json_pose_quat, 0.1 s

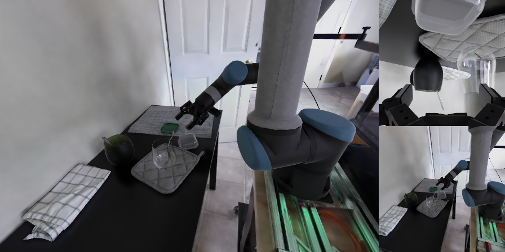R 426 -107 123, 58 66 -47, -76 65 -3, 85. Camera 209 417 467, 28 -79 -54, -95 -30 -6
{"arm": {"position": [0.426, -0.107, 0.123], "rotation": [0.471, -0.365, 0.776, 0.204], "gripper": 0.085}}

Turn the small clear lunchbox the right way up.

{"arm": {"position": [0.375, -0.140, 0.098], "rotation": [0.510, -0.252, 0.807, 0.157]}}
